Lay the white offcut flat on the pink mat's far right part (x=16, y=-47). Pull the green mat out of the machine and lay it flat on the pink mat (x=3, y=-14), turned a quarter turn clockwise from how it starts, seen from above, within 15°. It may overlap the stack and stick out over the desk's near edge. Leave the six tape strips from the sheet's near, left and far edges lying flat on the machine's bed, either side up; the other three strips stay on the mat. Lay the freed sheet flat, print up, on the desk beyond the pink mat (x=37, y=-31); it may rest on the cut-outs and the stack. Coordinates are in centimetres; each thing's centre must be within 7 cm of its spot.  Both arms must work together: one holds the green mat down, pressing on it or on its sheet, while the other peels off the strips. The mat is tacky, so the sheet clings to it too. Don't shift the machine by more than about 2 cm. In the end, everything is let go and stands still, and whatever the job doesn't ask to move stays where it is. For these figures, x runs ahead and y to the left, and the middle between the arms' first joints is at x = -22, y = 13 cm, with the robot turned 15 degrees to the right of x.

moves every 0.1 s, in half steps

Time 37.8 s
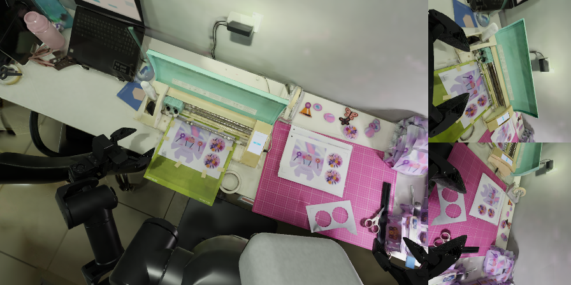C576 R647702220497559580600500503093e577681130 L442701303555557561573503432092e435684188

Re508482478
Re515462456
R498504496e519452446
R500506494e519448450
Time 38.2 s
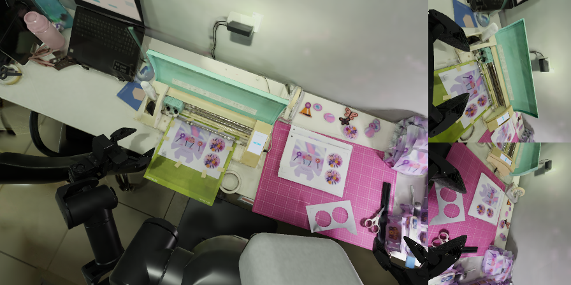C576 R647701221498558581600500503093e579675123 L442701303555557561573503432092e435684188

R500506494e521446452
R500504494e519448458
R500504494
R502502498
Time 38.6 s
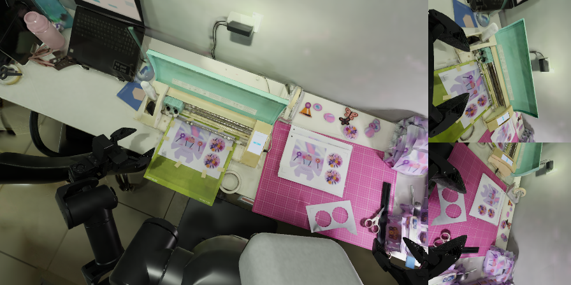C576 R647702220497560580600500503093e581669118 L442701303555557561573503432092e435684188

R502500502
hold
hold
R502530508486498498492 L506514478510504512500
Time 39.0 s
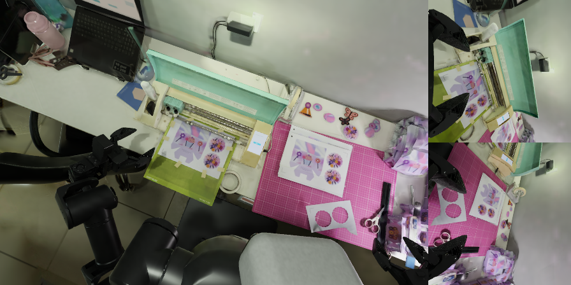C576 R647703221498561579600500503092e585667117 L442701303554557562572506431092e435681185

R504558514470496496492 L511528456522508524500
R502588526454492497480 L521548426530510532489
R504606534444492497483 L523560408537514540489e452308339
R505614540442490495474 L526578382533516544484e450302377
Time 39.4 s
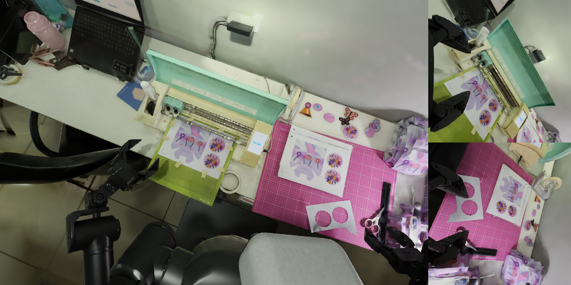C576 R650723224498585553600499505072e607663124 L445707292545551574561543433084e436662162

R505616538440488495482 L532582376535518546489e475344424
R504616536440488495475 L534582376533518544487
R507614538440488495483 L532574386535516542490
R506594532450490497481 L529566396537514542487e498454486
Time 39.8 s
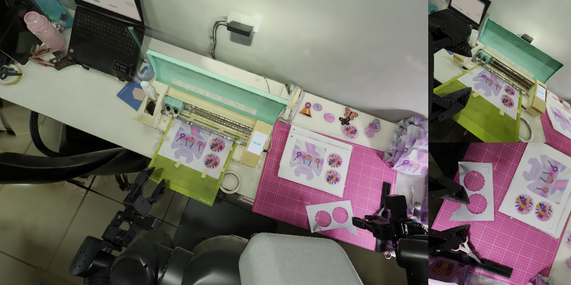C576 R651746230498599515599500511046e632661150 L450720271537541583532579447069e434642152

R510580526456492495488e544500651 L529566398537516542490e496468492
R512544518474496494493e523498592 L531564400537516542487
R508512510492498496500 L529564402539514539490
L525590428538508527485e504564518
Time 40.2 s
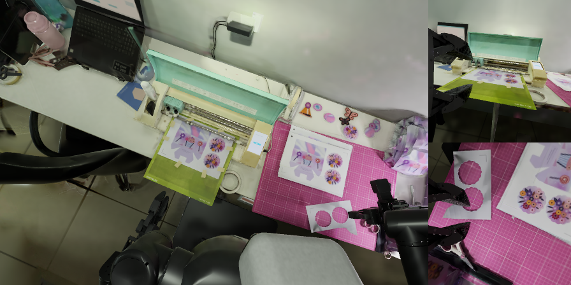C576 R652753233500600500599500514037e637661167 L455732252536526590499596473055e436643152

L523618452538506515488e501618548
L524614482528506502488
L516602504518502494492
L504556512510500496495
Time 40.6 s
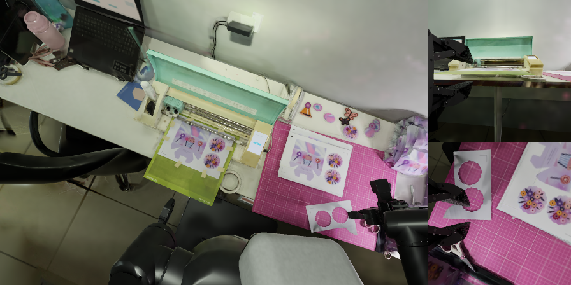C576 R652753233500600500599500514037e637661167 L458752248538509592497600492042e437663162

L504524506e488520522
Le484498508
L504502496
L502500496
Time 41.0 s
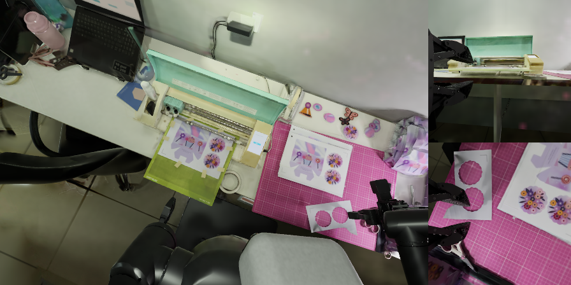C576 R652753233500600500599500514037e637661167 L458753249538509592497600492041e435666164

hold
hold
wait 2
R504516496 L508496522502500500500
R508532490500502500500 L519492544504500498500
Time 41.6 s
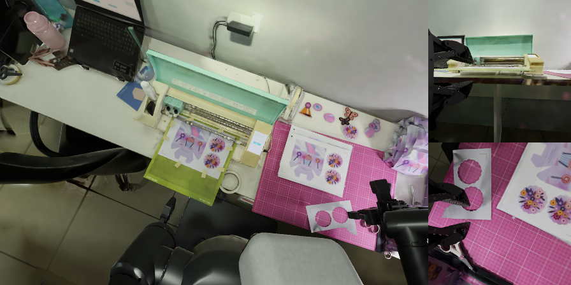C576 R653755232500600501599500514037e636662167 L459753251538509592497600492041e435666165

R506536488 L525492558508500498500
R500532496 L525496558508500498500e474522536
R500522500 L525498556506500496500e469522542
R498514500 L533500550506504496500
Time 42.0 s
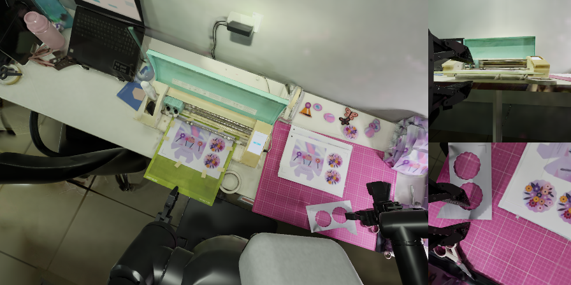C576 R653761231500600500599500513037e635664167 L463752262537503593499600497041e432670170

R500506502 L520500530
L506502512
hold
hold
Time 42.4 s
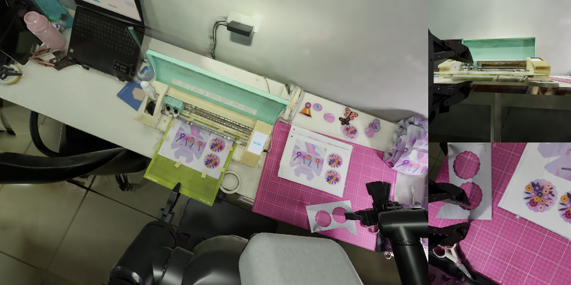C576 R653761231500600500599500513037e635664167 L465752265538501593499600499041e433672172

R500500502502500500482 L502502500500502500460
R500498500500500500482 L502502500500502500460
R498498500500500500486 L500500500500500500469
R498500498500500500494 L500500500500500500489e488496506
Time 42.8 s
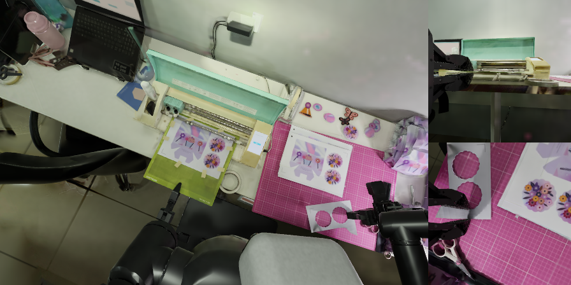C576 R653761232500600500599500513022e635664167 L465752265538501593499600499002e432672172

Le488496506
hold
hold
R500500500500500500507
R500466500 L490500476
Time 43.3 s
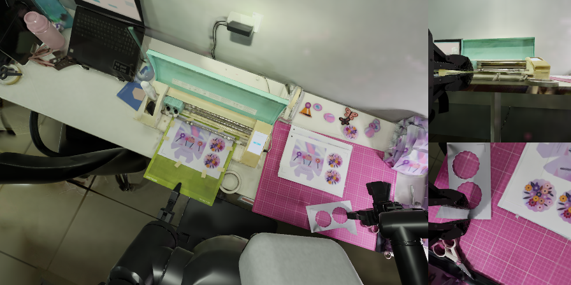C576 R653760231500600500599500513021e635663167 L465752264538501592499600499002e431671173

R500434500500502500500 L477498454
R514438514502522500500 L467500438
R518462520502542500500 L465500440e476484502
R530478526502552498500 L465498442502500500499e474484506
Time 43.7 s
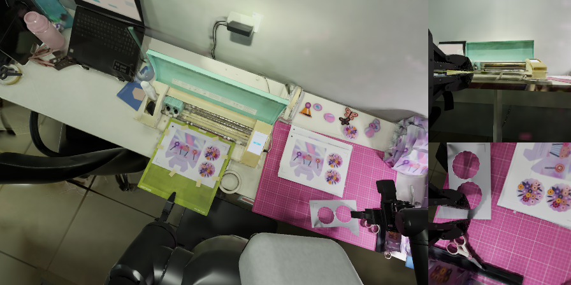C576 R653752232499600500600501497021e638659169 L458751253538501593500600500002e428667171

R534484524500562498500e513484540 L471496440
R534488526500570500500e499506540 L479460458
R532490530502574500500 L488420480
R528492530502574502500 L498378496502502500499
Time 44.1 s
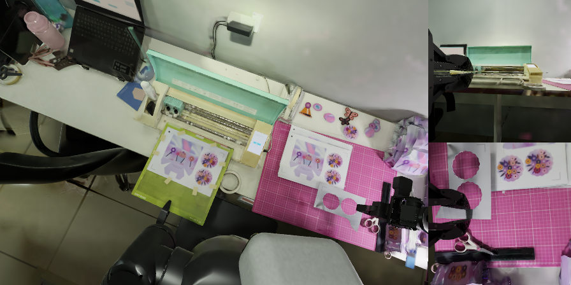C576 R659750236502600500592498460021e638660175 L456741246539501592500600499002e423658168

R522496526502574504500 L504360500e446378475
R524500522502570504500e502498498 L544396497502522498499e442412507
R522502514500562502500e506490486 L590440491500542498499
R528502504496556498500 L606474493500550498499
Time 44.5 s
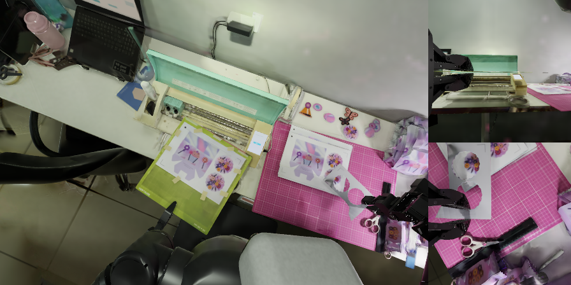C576 R663750242501600501562500421021e636663175 L468724245556501583499600499002e413643168

R518504512498554502500 L606488495502550498499
R516502516500554502500 L608494497502550498499
R518500518500556500500 L608492499502550498499
R516500518500556500500e492510492 L612494503502550498499
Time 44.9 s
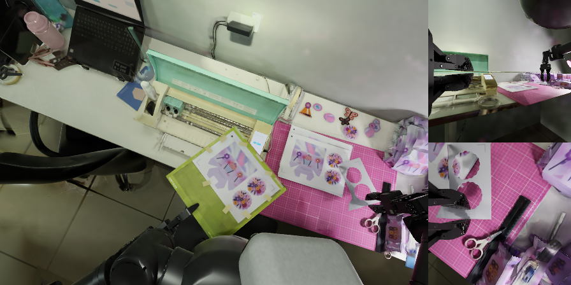C576 R667750245500600500525500403021e633667175 L490724243582502557498600499002e406648181

R516498522502554502500e496506494 L616494506502550498499
R520498516500550500500 L626494516502552496499
R516498518500550500500 L630496524502552496499
R510516516502538500500 L635498538504550498499
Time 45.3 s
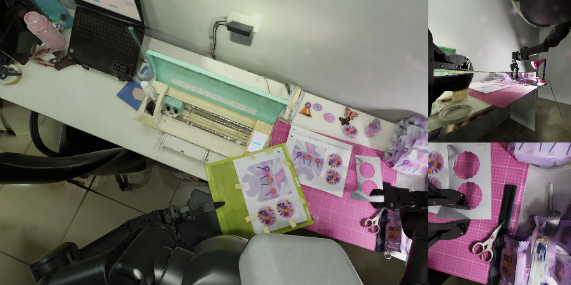C576 R671751248500600500488500401021e631670175 L515726245597503523498600498002e405661200

R508532512502524500500e498502510 L635502544504546498499
R504546504500512500500e502496514 L635504550504544498499
R506552498 L635504554502544498499
R504532498500500500514 L635502558502542498499
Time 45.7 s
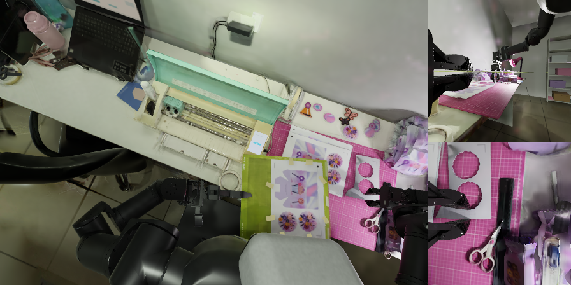C576 R672760249500600500481500402023e631670178 L542729252599504490496600499002e419679223

R500510500500500500514 L635502558502540498499
R504496504500500498511 L615500548502534498499
R504496504 L595500541502528500499
R502468504e516482488 L550498523500514500499
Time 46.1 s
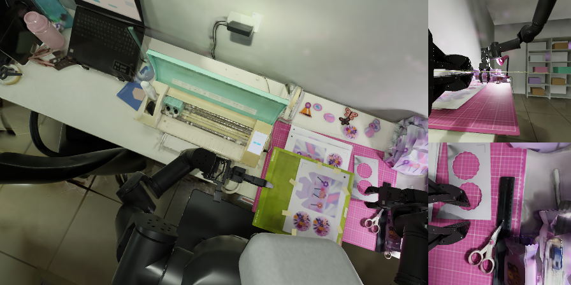C576 R671759249500600500481500402034e631670178 L562730260594505468496600502002e442688244

R502442502e524472476 L518494512
R508428498500482496500 L500498500
R502432498500468496500
R504434498500460496500 L500496502
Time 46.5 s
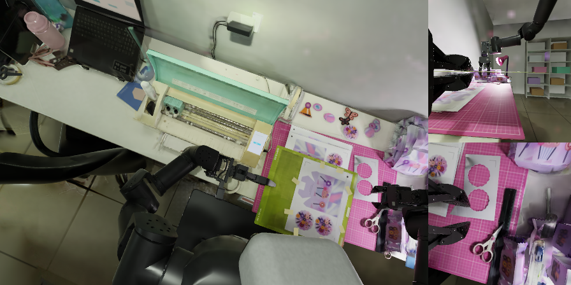C576 R671746249501600500496500400035e636663174 L563730261594504467496600501002e444688246

R506436500502454496500
R508438502502454494495e532444496
R508440502502454494495e532442500
R508450500500462494495
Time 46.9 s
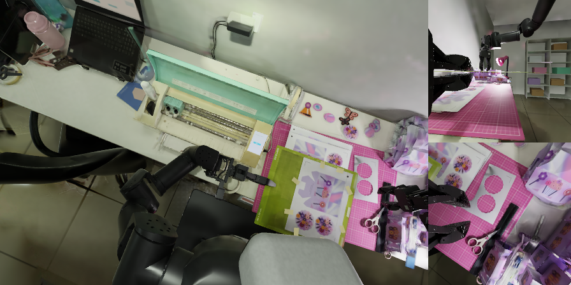C576 R671735249504600502530501404031e641654173 L563730261594504467496600501002e444688246

R506460502500472496500
R504480502500484498500
R508492500
R506498498e504490498
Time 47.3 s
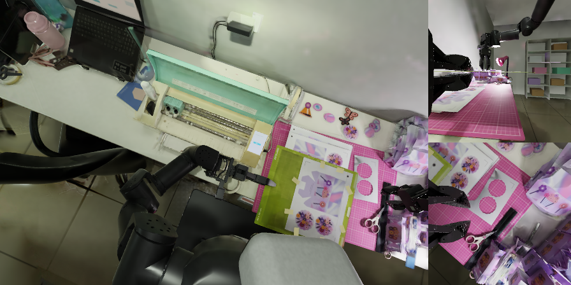C576 R671731249504600502539500408029e642652174 L563730261594504467496600501002e444688246

hold
R504498500
hold
hold
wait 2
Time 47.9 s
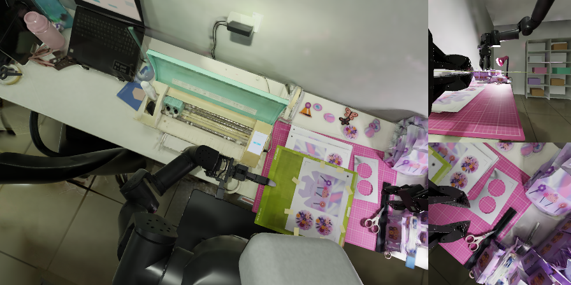C576 R672731249505600502539500408029e643651174 L563730261594504467496600501002e444688246

hold
hold
L500530500502500506499
L500560500504500514499
L500576498506500520514
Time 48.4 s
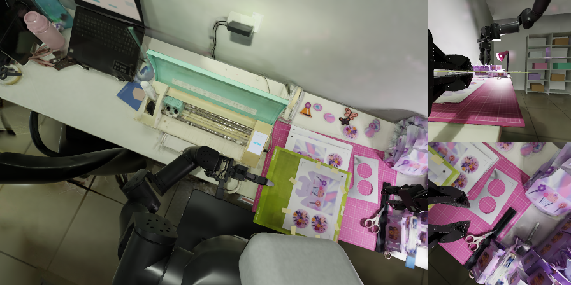C576 R672731249505600502539500408029e643650174 L563738261594511467490599503002e445688247

L502574498508500522505
Re508482496 L502560498508502524506
Re508478496 L502546496508502524500
R502498496 L502532500508500524509
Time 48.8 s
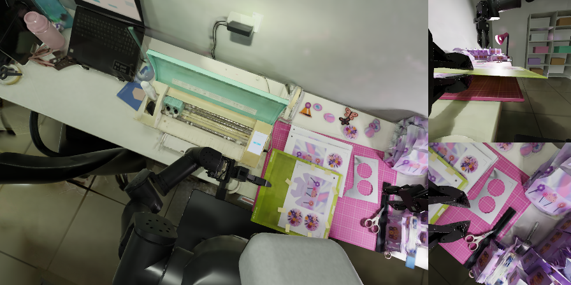C576 R672731249505600502539500408029e644648174 L563750261590529468472596509008e447689247

L502526500508500524508
R488508502502488500500 L498516500508500520510
R478514504502476498500 L498508500508500518507
R470518504502464498500 L494506500506500518508
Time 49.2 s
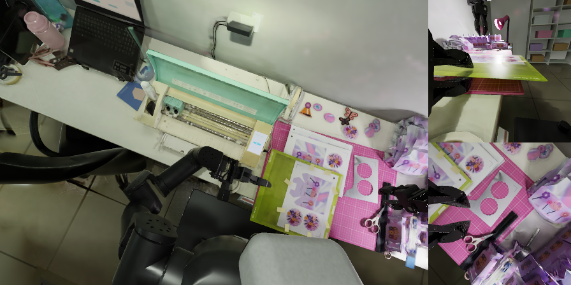C576 R669733250506600504550501414029e644649174 L563754261585545471458590514019e446689245

R462520509504454498500 L492506502506500518505
R458524511506450498500 L490508502508500518507
R458522511506450498500 L490506502508502518505
R458522511504450498500 L488506504506500518507
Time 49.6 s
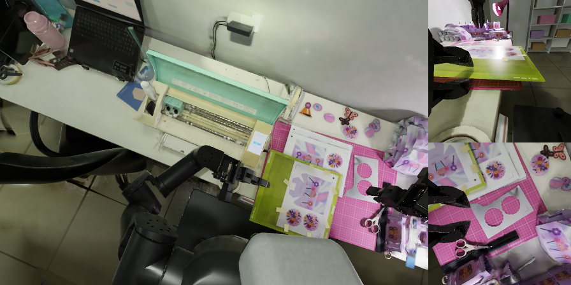C576 R661737251505599509578502437029e643650175 L560755262577557473446582518026e446689244

R458522511504450498500 L486504506506500516505
R456522513504450498500 L476502510504500512500
R454522511504450498500 L464500514504500508500
R452522511504450498500 L468486512504498510486
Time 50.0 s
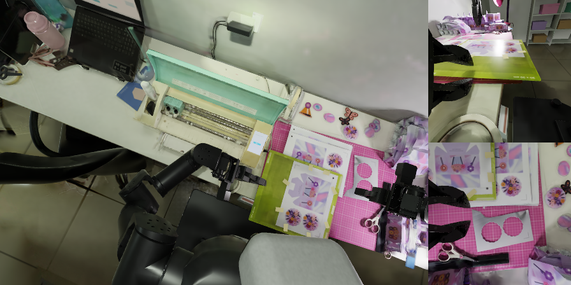C576 R653742254503599514595501469029e643651177 L556755264572564475439577520028e444689243

R452522509504448498500 L482468502504496512486
R452524507504448500500 L526482476504484510481
R454524505504448498500 L555508451504470510488
R456524503504448498500 L557518435500474504486
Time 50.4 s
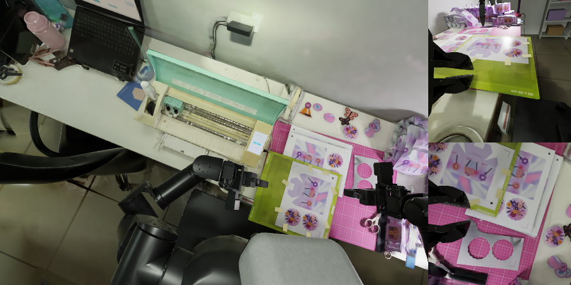C576 R645747257499598519600500505029e643650177 L561754260570570487431571513006e443692234

R452524499502448498500 L541518447498482502491
R462520495500458498500 L518526478500492502500
R466518494500466500500 L508526486
R482512492498482500500 L498522498
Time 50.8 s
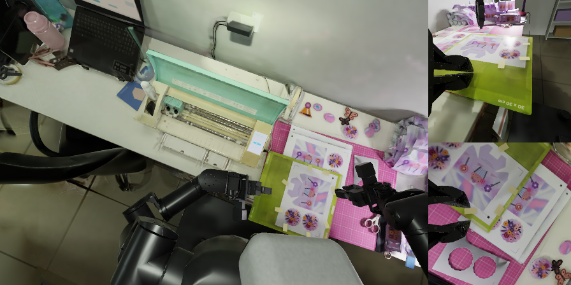C576 R638750258496598520595497532029e644649177 L565758255571570491431571509000e446694227

R492506488498494500500 L498508500
R498502492 L500502500
R498502490
R498502490
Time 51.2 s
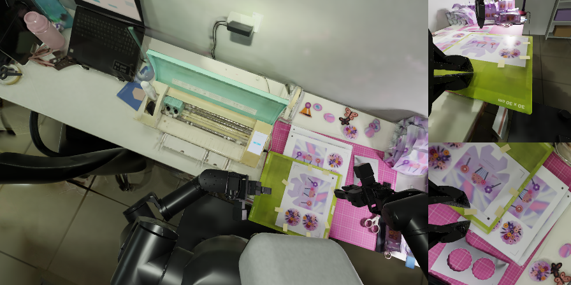C576 R638751258496598520594497533029e644649176 L565759255571570491430571509000e446694227

R498502490
R498502494
hold
hold
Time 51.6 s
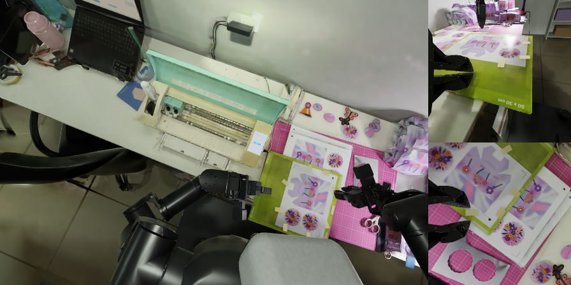C576 R638751257496598520594497533029e644649176 L565759255571570491430571509000e446694227

hold
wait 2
R496520500498496502500
R492542500498494502500
R494544498
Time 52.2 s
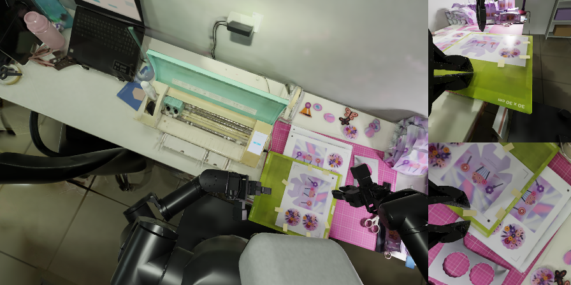C576 R637755257494598519593499536029e643650177 L565759255570570491430571509000e446694227

R496534496
R500518498
R498508498
hold
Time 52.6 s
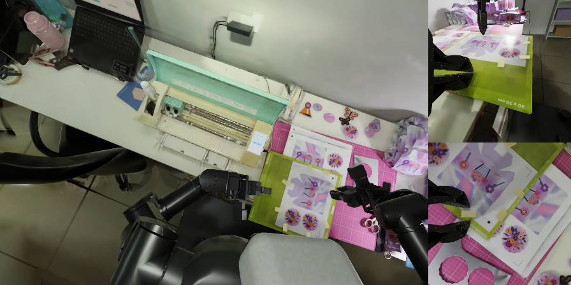C576 R637758257494598519593499536029e643651178 L565759255570570491430571509000e446694227

hold
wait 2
R498502500500500500483
R498500500500500500483
R502500500500500498486
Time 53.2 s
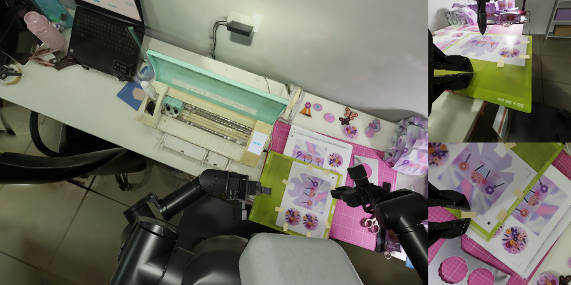C576 R637758257494598519593499536017e642651178 L565759255570570491430571509000e446694227

R502500498500500498493
hold
hold
hold
